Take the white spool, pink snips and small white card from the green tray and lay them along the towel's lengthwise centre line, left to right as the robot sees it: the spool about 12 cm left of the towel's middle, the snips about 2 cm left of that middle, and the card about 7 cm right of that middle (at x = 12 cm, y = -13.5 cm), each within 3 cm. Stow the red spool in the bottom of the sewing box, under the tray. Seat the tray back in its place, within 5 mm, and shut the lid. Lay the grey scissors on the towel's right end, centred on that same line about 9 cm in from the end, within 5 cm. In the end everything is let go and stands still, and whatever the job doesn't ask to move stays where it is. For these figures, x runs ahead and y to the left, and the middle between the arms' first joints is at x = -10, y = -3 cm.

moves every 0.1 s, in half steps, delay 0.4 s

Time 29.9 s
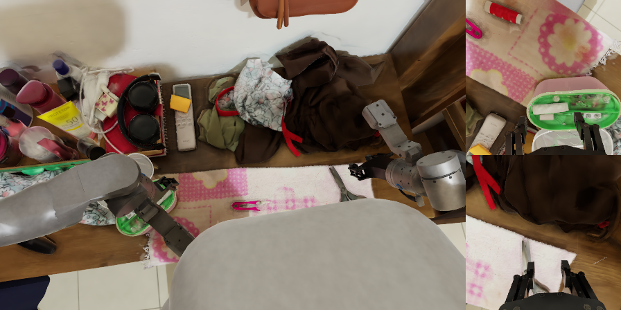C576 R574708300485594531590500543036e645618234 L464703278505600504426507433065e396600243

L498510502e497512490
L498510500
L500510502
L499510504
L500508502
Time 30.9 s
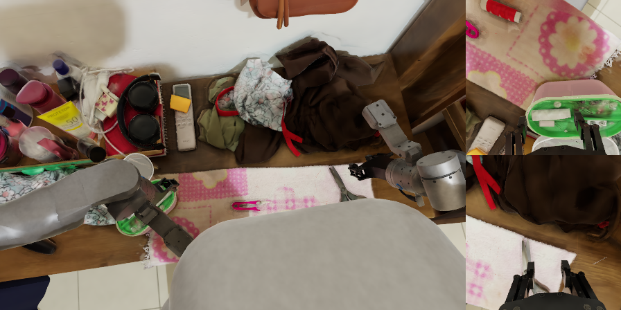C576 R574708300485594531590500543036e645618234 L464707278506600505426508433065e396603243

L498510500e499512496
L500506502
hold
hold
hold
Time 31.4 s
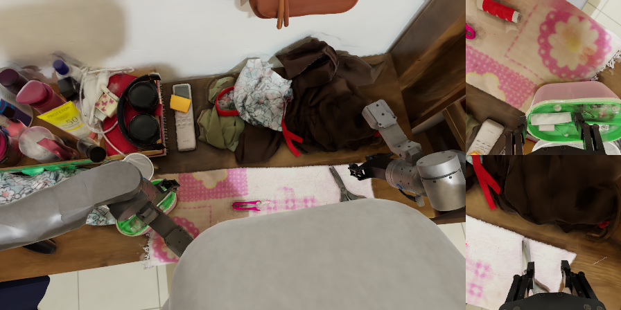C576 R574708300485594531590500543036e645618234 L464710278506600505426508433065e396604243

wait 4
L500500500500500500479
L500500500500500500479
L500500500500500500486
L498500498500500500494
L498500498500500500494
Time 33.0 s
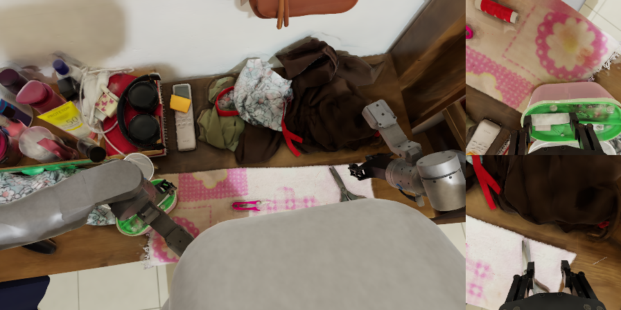C576 R574708300485594531590500543036e645618234 L464706277504600502427504432052e397604244

L514490502e512486526
L512492502e511482524
L510492503500500502500
L510494501
L510494503
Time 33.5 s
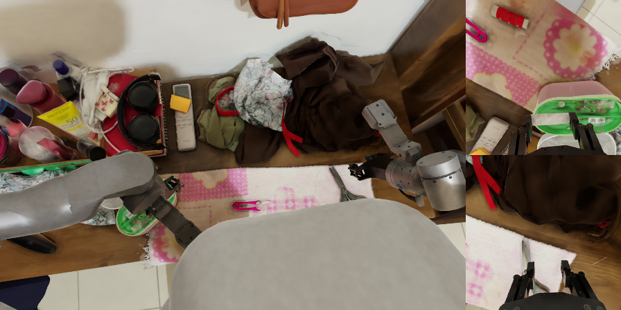C576 R574708300485594531590500543036e645618234 L468703278502600502428503431052e399603250

L508494503500498500500
L510492503
L510492503498500502500e511484520
L510494503e513482522
L507494507
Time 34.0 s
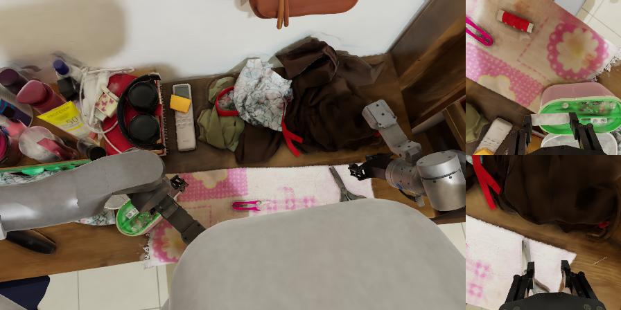C576 R574708300485594531590500543036e645618234 L470702278501600501428502431052e401600254

L506494503
L508494501
L510494501500498500500
L508496501e512484516
L504498501e509484511
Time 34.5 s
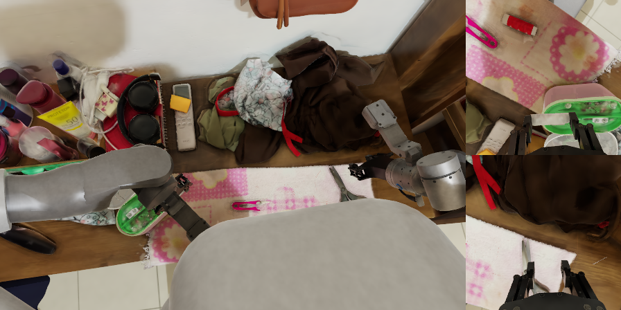C576 R574708300485594531590500543036e645618234 L472701278500600500428500431052e403598257

L497498504
hold
hold
hold
L510510501498498500500e510504514
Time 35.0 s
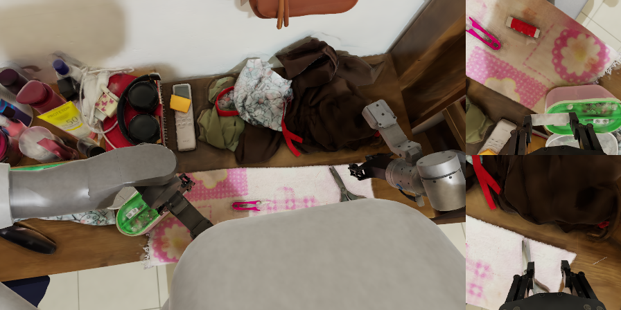C576 R574708300485594531590500543036e645618234 L473700278500600499428500430052e406597261

L535538497497488495500e529518540
L560572490495478495500e555540566
L565596481496474499500e576560579
L562600476499476504500e585570573
L548586474501482506500e579566556
L531558480501490506500e556548532
L512526490e524522514
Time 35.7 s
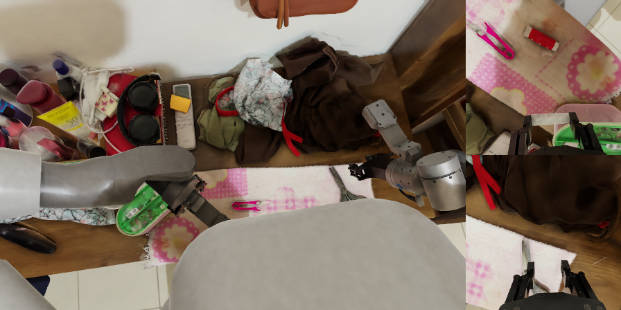C576 R574708300485594531590500543036e645618234 L484712278503600499440501420052e413603269

L503508494
hold
hold
hold
hold
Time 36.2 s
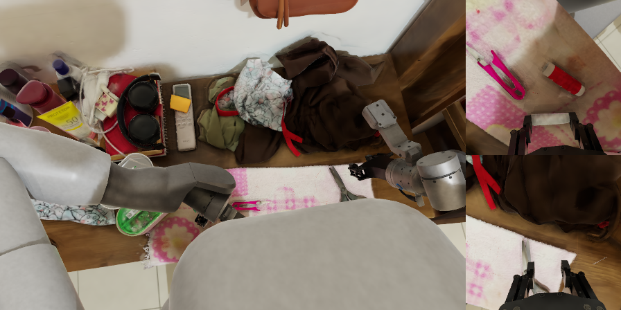C576 R574708300485594531590500543036e645618234 L491724274500600500447500415052e426613278

L500500500498500500514
L498500500500500500510
L498500502500500500507
hold
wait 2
L496476501
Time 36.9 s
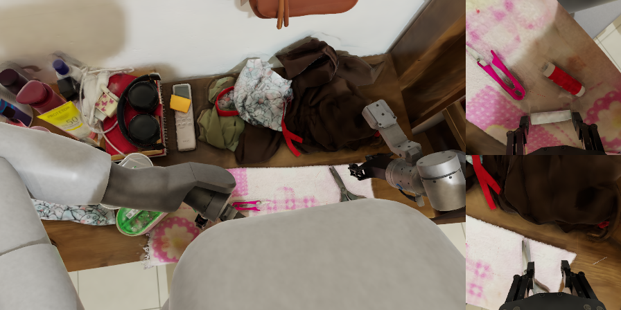C576 R574708300485594531590500543036e645618234 L491724274500600500447500415061e426613278

L493452503
L474436511
L453430518
L438432522
L434434523
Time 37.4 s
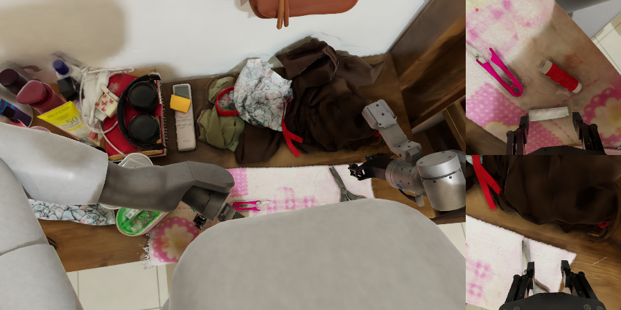C576 R574708300485594531590500543036e645618234 L490720274500600499447499415061e423609276

L436438521
L441440520
L466464513e464486453
L489488507e481506479
L505500497
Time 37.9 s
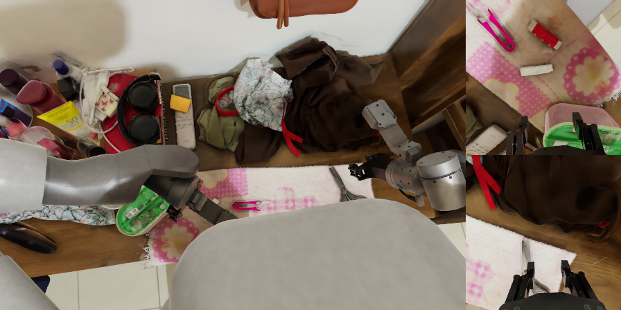C576 R574708300485594531590500543036e645618234 L475703278500600499447499415061e412594268

L504498499
hold
hold
hold
hold
